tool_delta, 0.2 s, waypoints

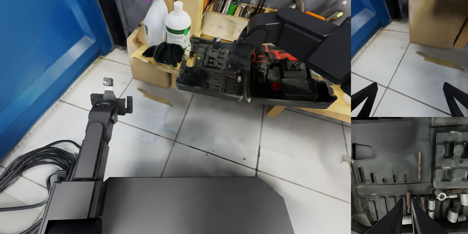R 205 431 451, -19 98 6, 25 -1 97, 12. L -243 516 387, -9 53 84, 99 15 1, 99. Base. Camera 478, 0 87 50, 100 0 0

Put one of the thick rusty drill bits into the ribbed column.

R500500505500500500499 B500500500
